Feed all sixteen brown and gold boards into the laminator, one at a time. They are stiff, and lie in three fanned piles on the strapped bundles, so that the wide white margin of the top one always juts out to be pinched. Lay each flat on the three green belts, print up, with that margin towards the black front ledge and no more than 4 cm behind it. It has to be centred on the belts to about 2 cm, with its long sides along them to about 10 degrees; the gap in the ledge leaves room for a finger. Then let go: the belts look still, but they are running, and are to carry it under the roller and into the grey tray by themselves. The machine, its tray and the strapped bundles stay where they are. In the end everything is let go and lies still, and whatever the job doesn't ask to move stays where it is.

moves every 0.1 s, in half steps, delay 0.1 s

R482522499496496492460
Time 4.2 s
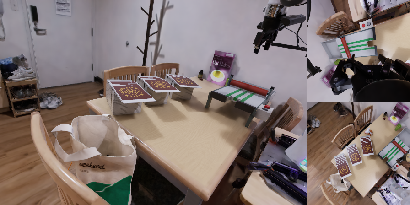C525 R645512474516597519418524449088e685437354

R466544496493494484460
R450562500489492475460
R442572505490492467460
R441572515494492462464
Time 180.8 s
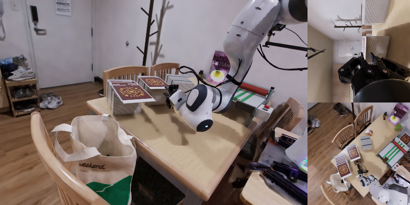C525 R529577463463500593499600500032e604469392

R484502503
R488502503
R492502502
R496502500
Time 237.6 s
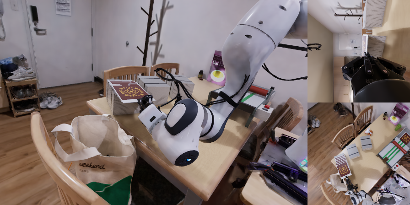C525 R496574411457500590501600500004e596479368

R504466492
R509452486
R509454486
R513462489
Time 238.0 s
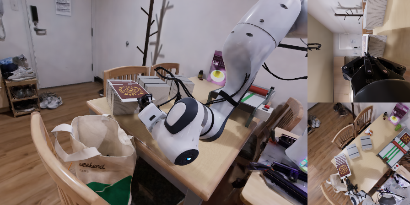C525 R495572411456500590501600500004e597478368

R516472493
R520480495
R520484497
R520484497
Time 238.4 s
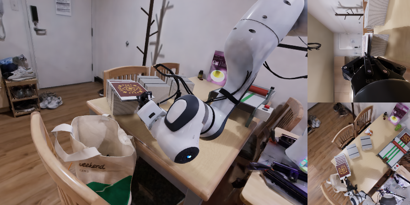C525 R495571410456500590501600500004e598477368

R518484497
R514486497
R510490498
R506496500
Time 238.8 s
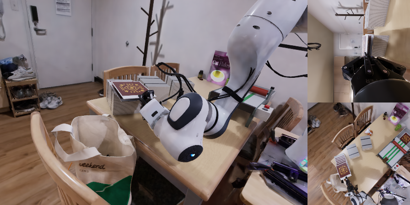C525 R497569410456500590501600500004e599475368

hold
hold
R498504500
R496502500
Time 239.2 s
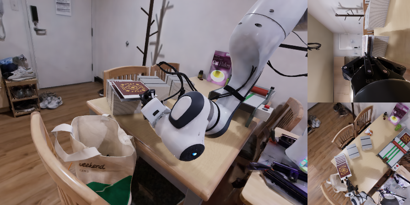C525 R497568410457501590501600500004e599474368

R496502500
R496502500
R496502500
R496502500
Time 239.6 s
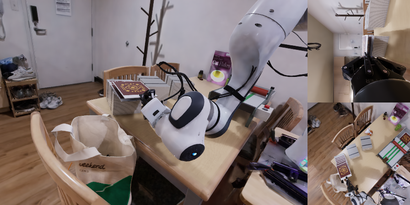C525 R497568410457501590501600500004e599474368

R496502500
R496502500
R496502500
R496502500
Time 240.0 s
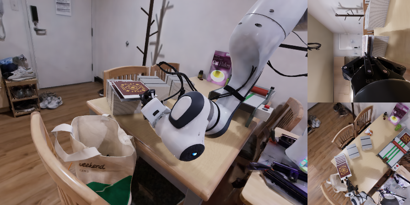C525 R497568410457501590501600500004e599474368

hold
hold
hold
hold
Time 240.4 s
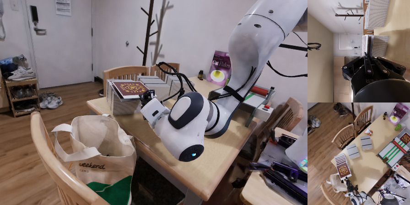C525 R497568410457501590501600500004e599474368

hold
hold
hold
hold
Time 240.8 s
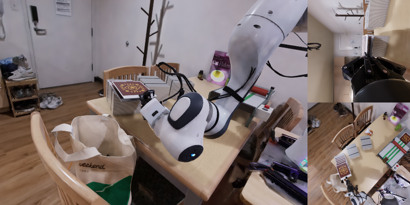C525 R497568410457500590501600500004e599475368

hold
hold
hold
hold
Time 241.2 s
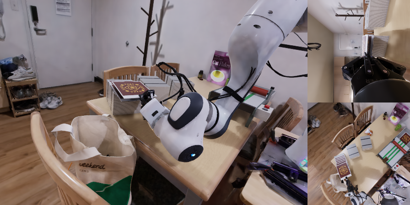C525 R497568410457500590501600500004e599475368

hold
hold
hold
hold
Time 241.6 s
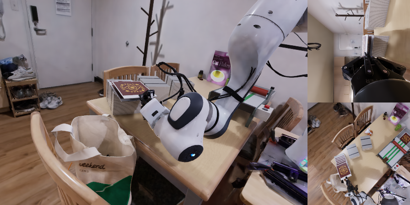C525 R497568410457500590501600500004e599475368

hold
hold
hold
hold
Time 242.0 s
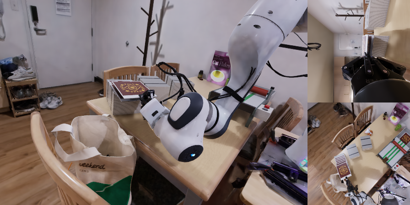C525 R497568410457500590501600500004e599475368

hold
hold
hold
hold
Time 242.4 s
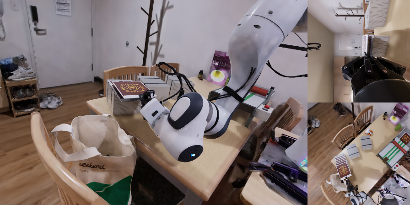C525 R497568410457500590501600500004e599475368

hold
hold
hold
hold
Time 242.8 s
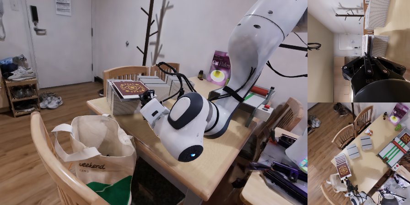C525 R497568410457500590501600500004e599475368

hold
hold
hold
hold
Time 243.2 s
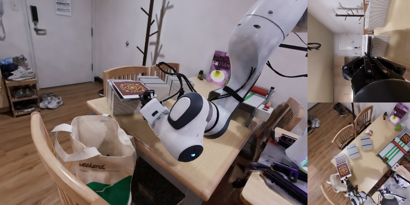C525 R497568410457500590501600500004e599475368

hold
hold
hold
hold
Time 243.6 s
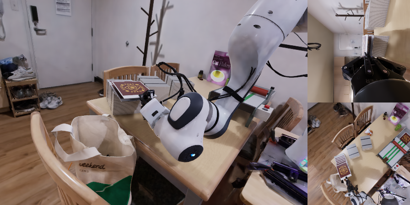C525 R497568410457500590501600500004e599475368

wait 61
R513476517516496501497
R526450533532492502497
R540434544546486502497
R548428546552482503497
R554436539554478501497
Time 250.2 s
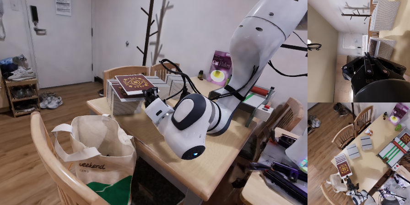C525 R501563415455489589502599513004e600473367

R558444533554476497497
R561448527552474495497
R561448525552474493497
R563446523551472490497
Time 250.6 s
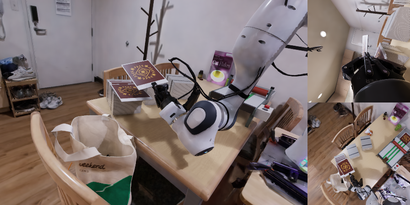C525 R511556425446467577503591542004e601471367

R563444523549472486497
R567446523547474484497
R569446521545476482497
R550458506535480486497
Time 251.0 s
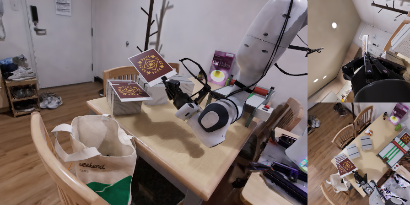C525 R522549433436455562506578562004e603469367

R550460504531482483497
R550458502531484481497
R548458502529486481497
R556456509525492479497
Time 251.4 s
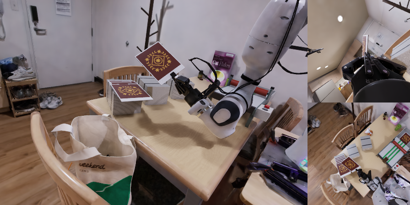C525 R530546437429454554509569571004e605465369

R562454511523496477497
R562452509521498477497e551444488
R566452511513504479497e565434487
R566458511505510480497
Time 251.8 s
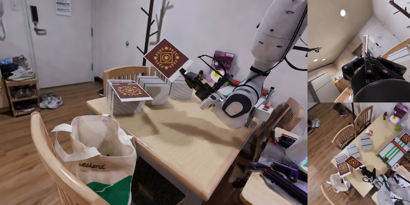C525 R543540445425458550519559578004e611458369

R562464509499514480497
R563464515491520484497
R565462521483526487497e632406537
R547462512484520493497e616422534
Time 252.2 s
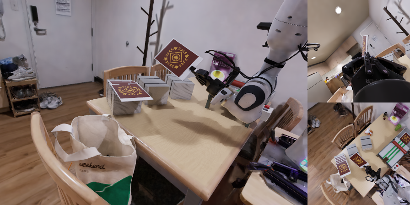C525 R555538450428468561534560572004e622449370

R545462512480524499497
R545466512480528503497
R533468512484524503497
R529470511484524505497
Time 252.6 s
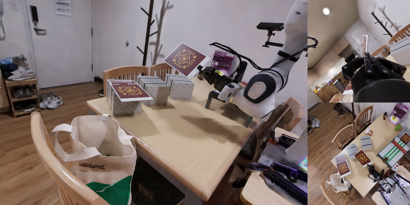C525 R563537453435476572543566561004e635441374

R525470515486522507497
R523470515486522507497
R511470513492516506497
R507470512494516506497
